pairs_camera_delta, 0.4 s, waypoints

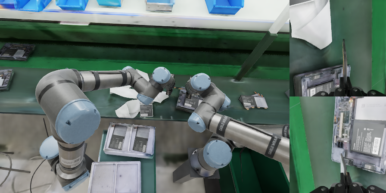R 268 -46 996, 8 6 99, -19 98 -4, 5. L 173 -63 1011, 33 11 94, 20 -98 4, 5. Camera 975, 3 -54 -84

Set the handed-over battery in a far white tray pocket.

R: position x=+11 y=+2 z=-13 grip=+27 | L: position x=-12 y=-1 z=+2 rotation rx=+0.1 ry=+0.0 rz=-0.6 grip=-5
